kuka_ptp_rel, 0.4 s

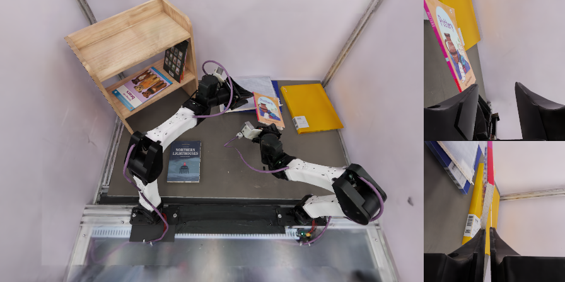R joints 41 76 29 33 43 -61, 347 -192 168, 98 -6 -19, 16 -35 92, 5. L joints -33 106 88 3 23 -69, 409 -77 280, 52 -82 -24, -9 -34 94, 42. Camera -153 45 938, 48 2 -88, 1 -100 -2

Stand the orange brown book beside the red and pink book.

R: PTP_REL {A1 -10.66, A2 0.41, A3 -3.83, A4 14.71, A5 -21.88, A6 -7.91}
R: GRIP(0.0)
L: GRIP(42.0)
